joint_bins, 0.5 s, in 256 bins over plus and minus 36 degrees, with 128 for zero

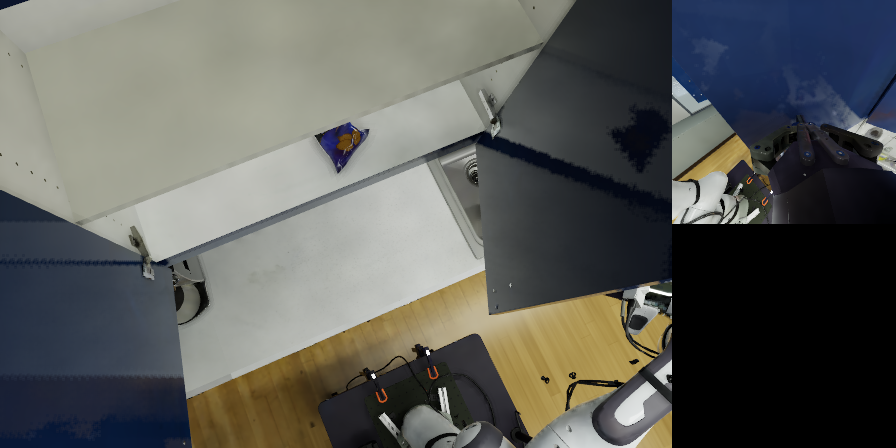R joints -62 -10 -11 -88 68 60 95, 339 -266 780, 66 64 -40, 66 -75 -11, 0. Camera 340 166 1683, 23 -10 -97, -40 -92 0

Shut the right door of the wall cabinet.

148 107 170 106 127 196 128 0
